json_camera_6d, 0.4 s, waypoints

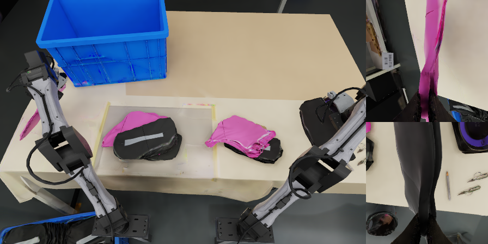R 549 18 768, 21 33 92, 94 -32 -10, 9. L -544 -83 844, -59 25 76, 75 53 41, 9. Camera 914, 0 -52 -85
{"right": {"position": [0.549, 0.018, 0.768], "rotation": [-0.259, -0.887, 0.382, 0.942, -0.319, -0.102], "gripper": 0.009}, "left": {"position": [-0.544, -0.083, 0.844], "rotation": [0.299, -0.813, 0.500, 0.746, 0.526, 0.408], "gripper": 0.009}}

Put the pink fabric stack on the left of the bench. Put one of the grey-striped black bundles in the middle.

{"right": {"position": [0.549, 0.018, 0.768], "rotation": [-0.259, -0.887, 0.382, 0.942, -0.319, -0.102], "gripper": 0.000}, "left": {"position": [-0.592, -0.085, 0.880], "rotation": [0.313, -0.805, 0.503, 0.702, 0.553, 0.449], "gripper": 0.000}}
